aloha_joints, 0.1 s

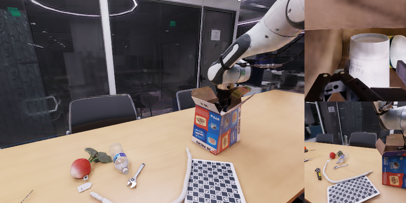R joints -13 30 -8 -99 1 135 -36, 647 -245 159, 6 -9 -99, -26 96 -10, 77. Camera 69 437 500, 88 -38 -30, -40 -92 -2
[-0.231, 0.530, -0.132, -1.733, 0.022, 2.358, -0.634, 0.87]

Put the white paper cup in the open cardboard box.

[-0.229, 0.421, -0.130, -1.707, 0.025, 2.228, -0.637, 0.88]
